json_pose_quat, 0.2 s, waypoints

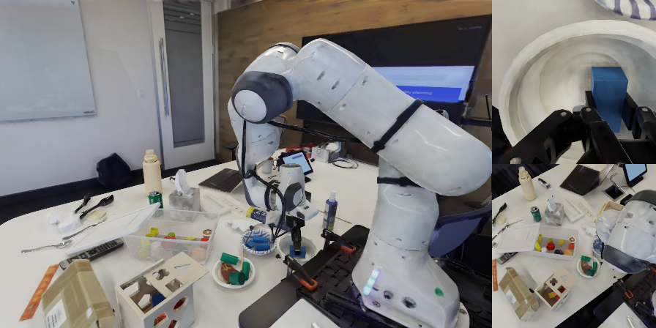R 325 -127 37, -12 -9 -99, 63 -78 0, 29. Camera -98 560 650, 68 -65 -33, -68 -73 3
{"arm": {"position": [0.325, -0.127, 0.037], "rotation": [0.024, 0.941, 0.331, -0.071], "gripper": 0.029}}

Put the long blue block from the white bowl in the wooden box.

{"arm": {"position": [0.327, -0.124, 0.081], "rotation": [0.022, 0.941, 0.332, -0.067], "gripper": 0.000}}
